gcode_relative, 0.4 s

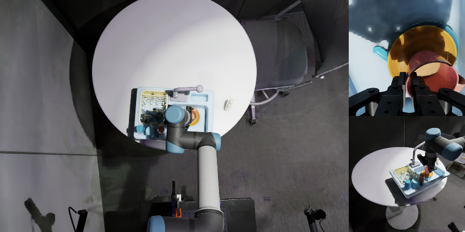R 596 3 105, 3 -27 -96, 96 -26 10, 6. Camera 413 88 1475, 15 -1 -99, -5 -100 0

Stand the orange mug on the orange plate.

G91 G1 X0.0 Y0.2 Z-4.4 A0.0 B0.0 C0.0 S0.0
